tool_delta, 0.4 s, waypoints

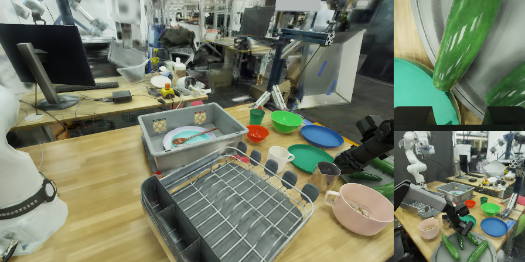R 519 514 517, -20 93 31, 44 37 -82, 19. Camera 535, 1 55 84, 100 -2 0

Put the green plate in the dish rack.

R501496505500502498498
